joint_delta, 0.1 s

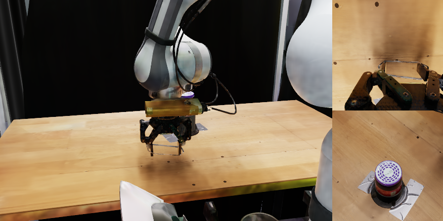R joints 16 22 6 -136 -6 160 28, 458 200 27, 0 0 -100, 1 100 0, 70. Camera -320 298 435, 93 -12 -34, -13 -99 -1

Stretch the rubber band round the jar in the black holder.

R494433480506485463488514
